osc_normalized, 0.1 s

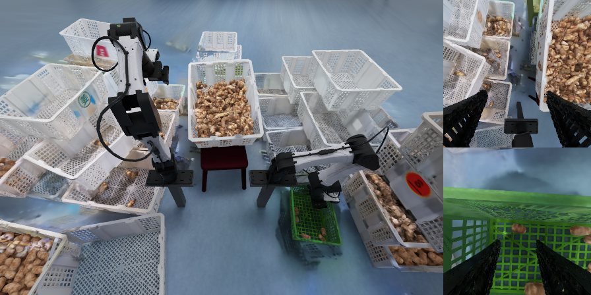R -20 -534 66, -6 -40 -91, -99 11 1, 57. L 276 275 619, 47 -2 -88, 1 -100 2, 94. Camera -404 7 1039, 62 -1 -78, 0 -100 1

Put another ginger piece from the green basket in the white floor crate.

[-0.001, -0.005, -0.019, -0.003, -0.005, -0.003, -0.21, 0.000, 0.000, 0.000, 0.000, 0.000, 0.000, -1.00]
